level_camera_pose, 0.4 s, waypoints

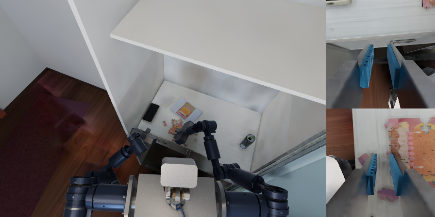R 82 1300 546, -43 89 17, 48 6 87, 16. L -104 1256 534, 23 88 42, 88 -1 -48, 17. Camera 1326, -1 86 51, 100 1 0
R521825386457589517548506587016 L474814384523588542588499452017

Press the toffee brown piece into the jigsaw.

R520826387457589516546506589016 L474814384523588542588499452016
